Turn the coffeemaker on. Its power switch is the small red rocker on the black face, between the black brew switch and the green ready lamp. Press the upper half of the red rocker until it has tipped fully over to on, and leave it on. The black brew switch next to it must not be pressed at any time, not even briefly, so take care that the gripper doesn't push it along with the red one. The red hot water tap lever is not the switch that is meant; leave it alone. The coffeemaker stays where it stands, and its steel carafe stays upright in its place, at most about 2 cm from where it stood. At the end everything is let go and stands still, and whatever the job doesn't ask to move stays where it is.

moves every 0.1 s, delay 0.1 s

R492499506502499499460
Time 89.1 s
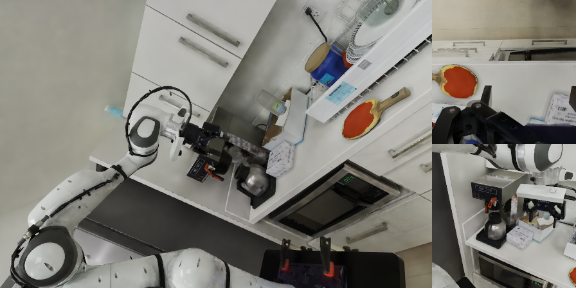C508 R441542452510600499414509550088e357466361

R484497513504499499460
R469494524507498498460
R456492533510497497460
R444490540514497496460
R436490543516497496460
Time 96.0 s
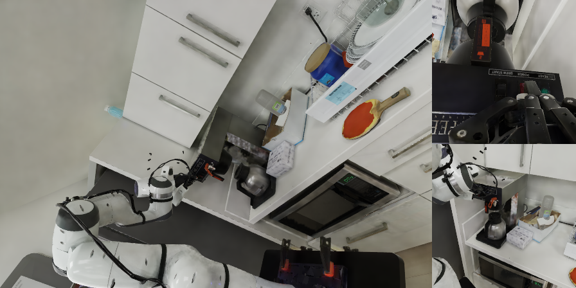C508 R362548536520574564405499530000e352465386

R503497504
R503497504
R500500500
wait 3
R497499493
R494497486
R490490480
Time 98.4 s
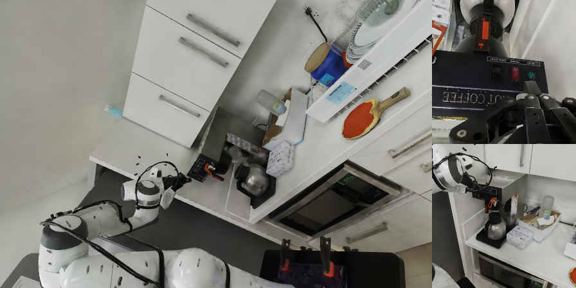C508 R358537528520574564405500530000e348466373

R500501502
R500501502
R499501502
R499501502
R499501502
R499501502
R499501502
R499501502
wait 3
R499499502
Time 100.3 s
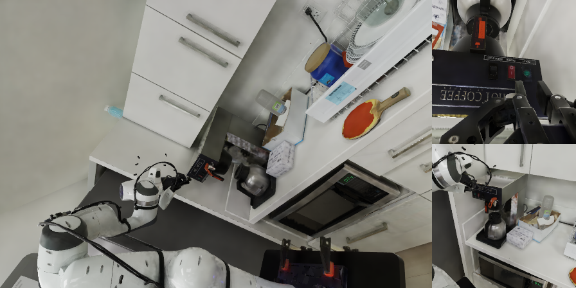C508 R355534526518574564404498529029e348467370

R495477459500501498540
R499484465500502498540
R502490471500501499540
R504496479500501499532
R505500485500501499523
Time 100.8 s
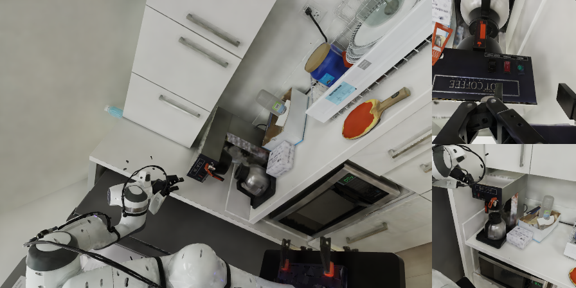C508 R352527518519574565404499529069e346469360

R505502488499501500514
R505503490499501500505
R504502490
R504502491
R503501491
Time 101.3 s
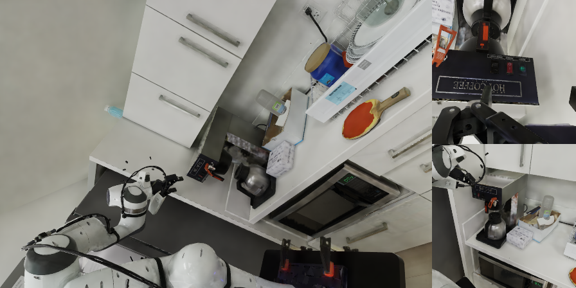C508 R353527516519574564405499530088e345469358

R502500493
R501500496
hold
hold
hold
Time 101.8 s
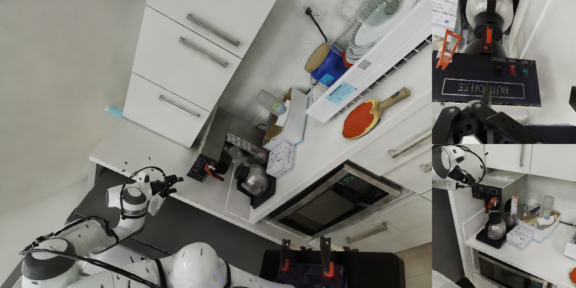C508 R353527514520574564405499530088e345470356

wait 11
R499498501
R499498501
R499498501
hold
hold
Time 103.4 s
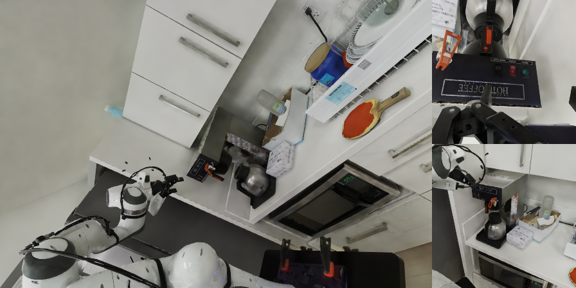C508 R353528514520574564405499530088e345470356

hold
hold
hold
hold
hold
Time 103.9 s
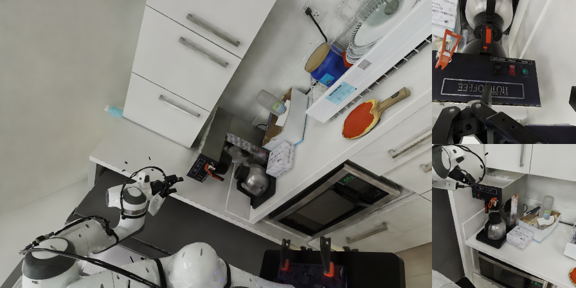C508 R353527514520574564405499530088e345470356

hold
hold
hold
hold
hold
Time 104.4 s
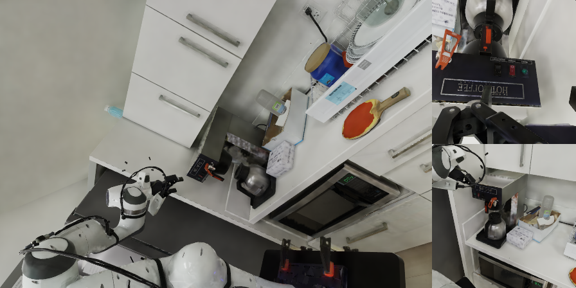C508 R353527514520574564405499530088e345470356

hold
hold
hold
hold
hold
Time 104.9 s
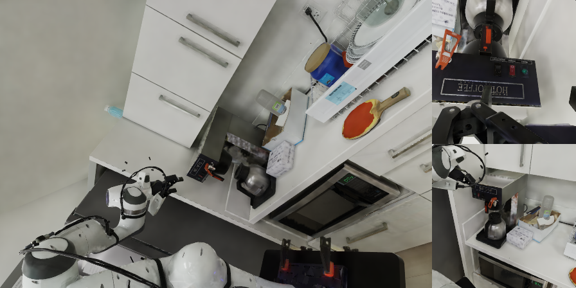C508 R353527514520574564405499530088e345470356

done
